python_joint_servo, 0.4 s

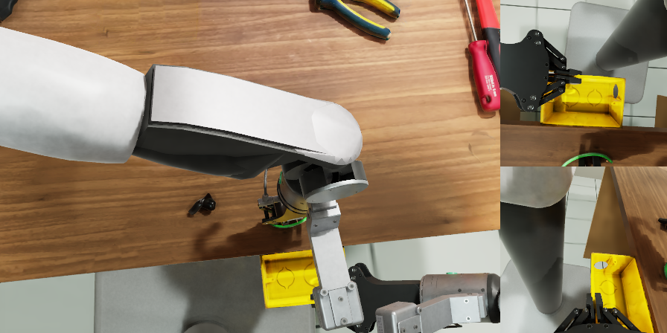R joints -63 55 17 -122 8 -23 57, 119 -146 -13, -1 84 -54, 99 10 13, 2. L joints -94 -2 112 -97 -16 15 -66, 227 -109 11, -11 -2 -99, -21 98 1, 10. Camera 151 0 845, 17 -7 -98, -1 -100 7
right.servo_j([-1.095, 0.956, 0.288, -2.135, 0.148, -0.399, 0.987])
right.gripper.move(0.002)
left.servo_j([-1.643, -0.044, 1.946, -1.690, -0.286, 0.270, -1.144])
left.gripper.move(0.010)

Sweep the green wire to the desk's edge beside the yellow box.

right.gripper.move(0.000)
left.servo_j([-1.532, 0.004, 1.904, -1.600, -0.403, 0.101, -1.175])
